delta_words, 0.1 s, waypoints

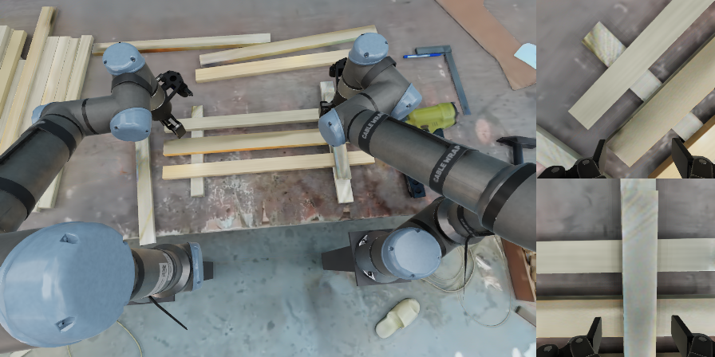R 212 800 449, 0 100 0, 100 0 8, 71. L -308 778 410, 0 100 0, 76 0 -65, 68. Camera 895, -1 95 30, 100 1 0

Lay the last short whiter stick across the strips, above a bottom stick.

R right 0 tipaway 0 close 1 L left 82 down 36 near 54 ccw 26 open 1
